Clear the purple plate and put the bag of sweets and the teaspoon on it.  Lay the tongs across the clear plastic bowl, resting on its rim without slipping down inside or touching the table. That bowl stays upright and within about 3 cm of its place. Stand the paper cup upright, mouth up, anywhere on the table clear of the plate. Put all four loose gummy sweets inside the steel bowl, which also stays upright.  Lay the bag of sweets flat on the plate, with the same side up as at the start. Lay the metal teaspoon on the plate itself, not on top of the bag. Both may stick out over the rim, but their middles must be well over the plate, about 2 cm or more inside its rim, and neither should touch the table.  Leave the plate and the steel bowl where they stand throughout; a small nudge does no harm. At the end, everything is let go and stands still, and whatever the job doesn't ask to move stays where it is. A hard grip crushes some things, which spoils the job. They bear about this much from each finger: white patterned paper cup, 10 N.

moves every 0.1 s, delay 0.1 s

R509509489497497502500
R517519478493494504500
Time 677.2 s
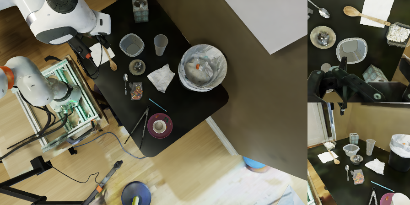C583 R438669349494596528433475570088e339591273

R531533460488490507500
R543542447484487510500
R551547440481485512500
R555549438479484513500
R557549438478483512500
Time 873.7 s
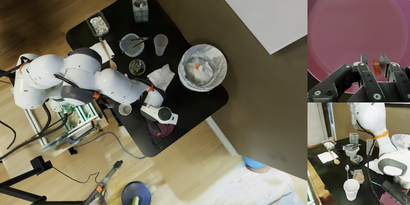C583 R520775253504600495449507586029e436634290

hold
hold
hold
hold
R499495499
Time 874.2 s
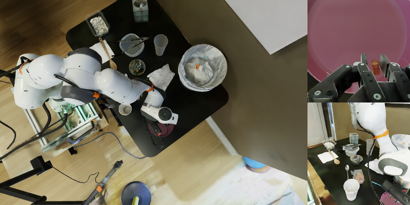C583 R520775253504600495448506585029e436634290

R499490500
R500489502500497501500
R501488504501494502500
R502488506502491502500
R503490507502490503500
R504491507503489503500
R504493507503489503500
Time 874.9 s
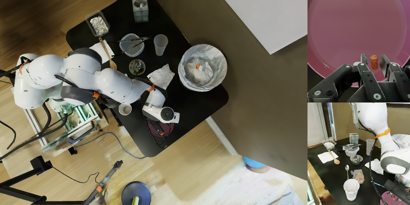C583 R522773255502600498441503581029e436634290

R503494505502492502500
R501496502501495501500
R500497501
R499498500
R499498500
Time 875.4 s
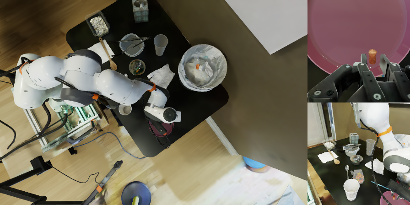C583 R523772257500600500435500576029e436634288

R499498500
R499498500
R499498500
R499498500
R499498501
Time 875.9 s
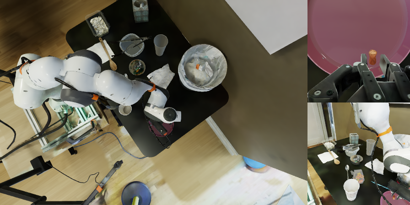C583 R523772256500600500434500575029e436634288

R499498501
R499498501
R499498501
R499498501
hold
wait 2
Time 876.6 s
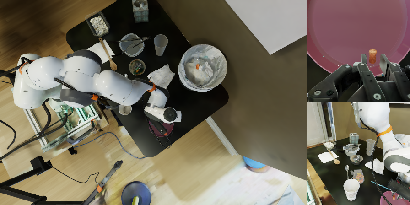C583 R523771256500600500434500575029e436634288

hold
hold
hold
hold
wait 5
R500503500
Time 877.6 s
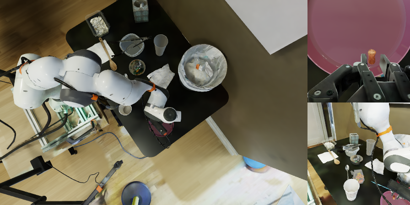C583 R523772257500600500434500575029e436634288

R500506500
R500510499
R500512499
R501513498
R503515498
R505513497
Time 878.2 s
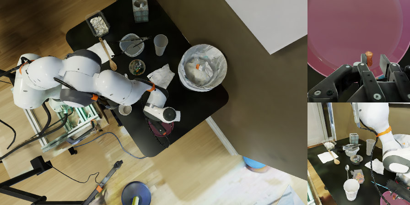C583 R521773257498600500434499575029e436634288

R506512496
R507510496
R508509496
R508509496
R508508496
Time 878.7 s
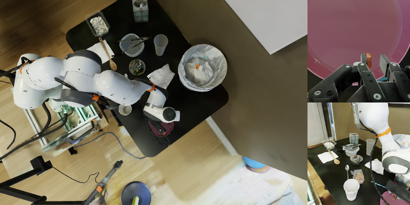C583 R521774257498600500434499575029e436634288

R507506497
R506504498
R504503499
R502502500
R501502500
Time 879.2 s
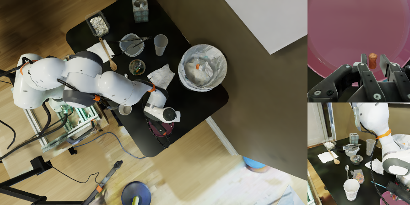C583 R522775256500600500434500575029e437636287

R499502501
R499502501
R499502501
R499502501501500500472
R499502501501500500472
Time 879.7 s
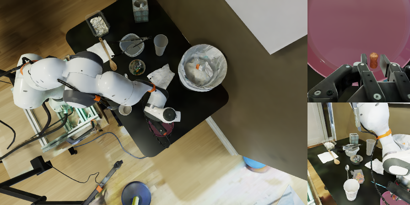C583 R523775256500600499434500575027e437636287

R498502501501500500476
R496503503501500501486
R496503503501500501489
R496502503501499501489
R496502503501499501489
R496502503
R496502503
R496502503
R496502503
R496502503
R496502503
R496502503
R496502503
R496502503
R496502503
R496502503
R496502503
R494502501
R492502499
R490502496
R488501494
R487500491
R485499489
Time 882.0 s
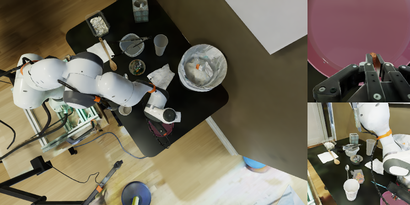C583 R524775255501600500435501576012e437636287

R485499490
R483498490
R482498491
R483497493
R484497495
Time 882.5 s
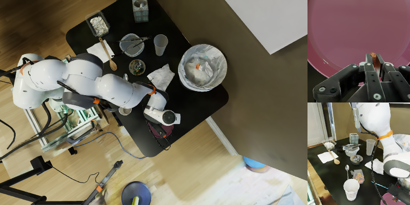C583 R523775253501600500435501576012e437636285

R484498496
R485498497
R485497498
R500500500500500500490
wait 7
R498479503
R496458506
R483452531
R468449555501501501490
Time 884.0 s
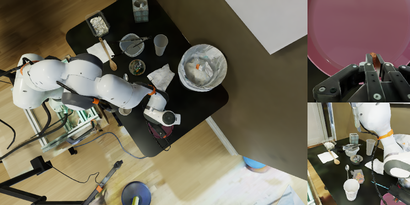C583 R524773253502600500435501576012e436634286

R451456577501502502490
R441464588501503502490
R436471589501503501490
R434474586501504500490
R435475583501504500490
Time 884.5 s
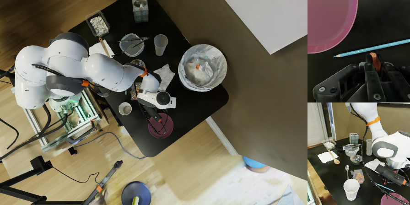C583 R513765281501600502435499576012e428621298

R436474582501504500490
R437474581501504500490
R438474581502504499490
R439475581502504499490
R439475580502504499490
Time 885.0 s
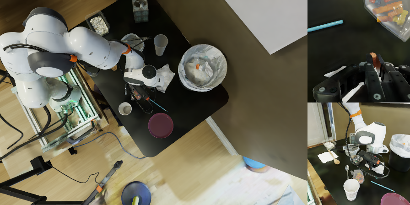C583 R495762314500600503436498577012e418611311

R440477579502504500490
R441478578502504500490
R452498560502504499490
R462517542501503499490
R475530517501503499490
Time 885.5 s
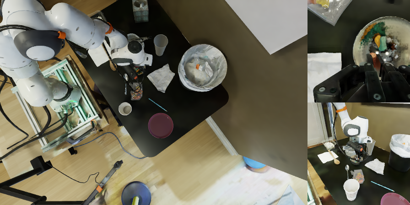C583 R478760345500600505438496578012e409606321

R486538500
R494528493
R498515492
R502502496
R501495499
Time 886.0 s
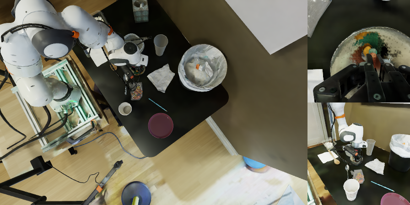C583 R473771348501600505440497580012e413612325

R499495500500499501514
R498495500500499501514
R498495500500499501514
R497495499500499501505
R497495499
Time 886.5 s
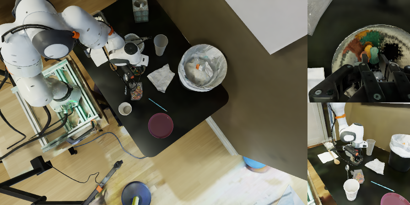C583 R474771348502600505440497580026e413612325

R497495499
R497495499
R498496499
R498497499
R498498498
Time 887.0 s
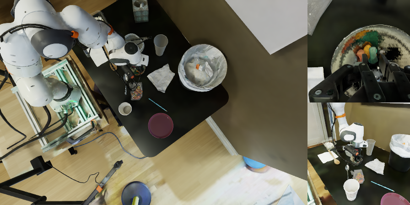C583 R473770348501600505440496580026e413612325

R498499498
R498500498
R498501498
R498500499
hold
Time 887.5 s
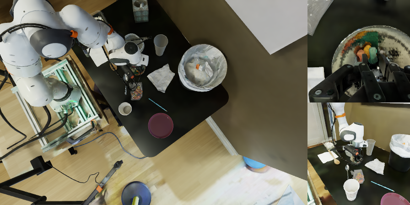C583 R473770347500600505440496580026e412611325

hold
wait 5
R501480500
R500460499
R497449479499486498540
R492445458497473498540
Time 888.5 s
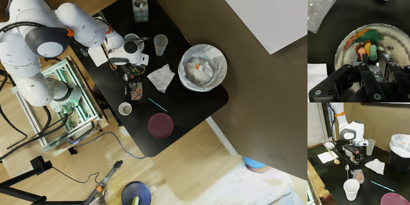C583 R474765347502600505439497579028e410608323

R487458434496459496540
R484472419495452496540
R484484416495450495540
R488489419496449493532
R492492438498458493522
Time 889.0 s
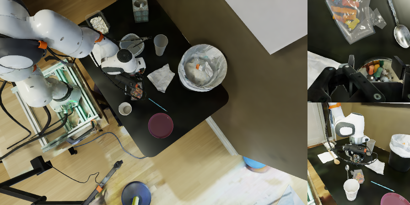C583 R470753323504600502408503539071e401597310

R495493456499466494513
R499494477500478495500
R502495492500487496500
R504496501500493497500
R505497504500496497500
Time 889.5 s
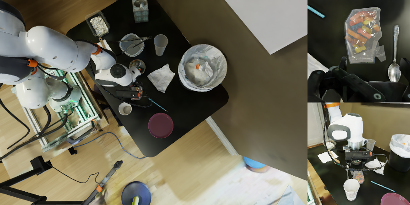C583 R467752308507600503401507508088e399594301

R505498503500497497500
R505498500500498497500
R504499499
R503499498
R502499498
